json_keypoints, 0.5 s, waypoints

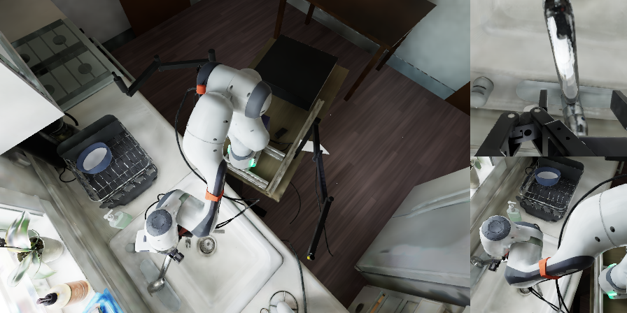R 569 24 187, 27 -1 -96, 9 100 1, 68. Camera 429 238 1131, -33 -21 -92, -54 84 0
{"arm": {"points": [536.6, 25.8, 302.4, 565.3, -19.7, 186.3, 573.3, 68.3, 187.5]}}

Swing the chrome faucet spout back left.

{"arm": {"points": [515.3, 24.7, 252.4, 541.5, -14.1, 135.8, 546.7, 59.7, 135.9]}}
